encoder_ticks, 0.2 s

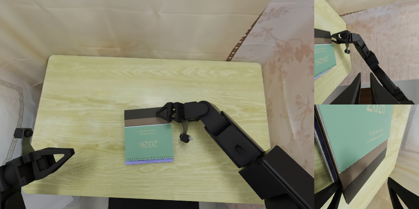R joints -56 24 77 -58 57 3 -52, 526 -49 60, 1 79 -61, -3 61 79, 74. L joints 8 -26 11 107 114 21 -72, 396 210 250, 36 -93 -1, -12 -6 99, 15. Camera 431 -21 671, 22 0 -98, 0 -100 0
1409,2324,2923,1389,2702,2087,1458,74,2138,1749,2168,3262,3343,2283,1232,15

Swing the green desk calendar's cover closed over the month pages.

1392,2377,2917,1346,2696,2092,1439,75,2138,1749,2168,3262,3343,2283,1232,15
